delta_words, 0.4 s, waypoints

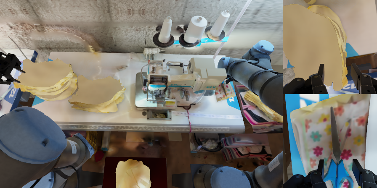R 513 863 529, -16 99 1, -99 -16 -2, 48. L -557 654 422, 5 98 17, -25 18 -95, 45. Camera 866, 1 89 45, 100 -1 0

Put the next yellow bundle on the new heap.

R right 2 up 57 near 7 tipaway 0 open 1 L right 0 open 1
